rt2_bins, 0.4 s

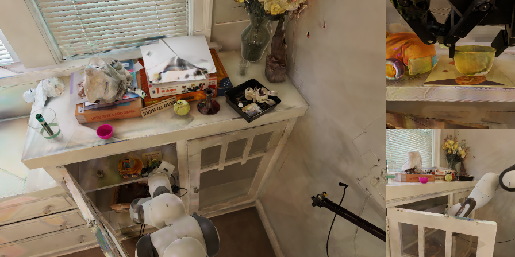R 808 -141 -348, 78 -16 -60, -20 -98 0, 58. Camera 148 -3 747, 55 -30 -78, -48 -88 0

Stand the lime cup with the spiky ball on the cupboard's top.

0 103 134 159 130 141 128 204
